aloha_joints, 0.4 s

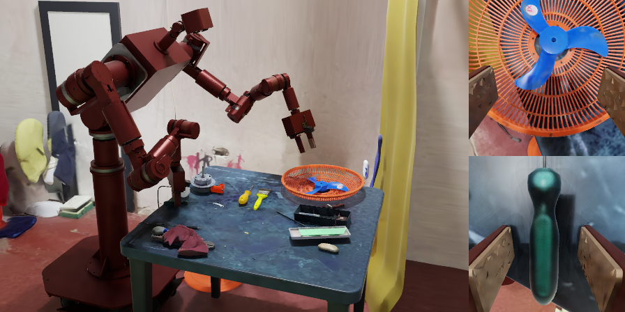R joints -12 82 16 -110 35 109 47, 179 -144 31, 0 0 -100, 60 -80 0, 42. L joints -13 88 -45 -74 -31 90 -23, 581 226 167, 41 -17 -90, -38 -93 0, 66. Camera 960 -1679 830, -32 88 -34, 94 34 0
[-0.233, 1.537, -0.783, -1.288, -0.544, 1.576, -0.395, 0.89, -0.216, 1.434, 0.287, -1.927, 0.610, 1.906, 0.817, 0.56]

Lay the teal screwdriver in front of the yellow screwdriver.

[-0.233, 1.537, -0.783, -1.288, -0.544, 1.576, -0.395, 0.88, -0.197, 1.432, 0.246, -1.915, 0.619, 1.874, 0.843, 0.10]
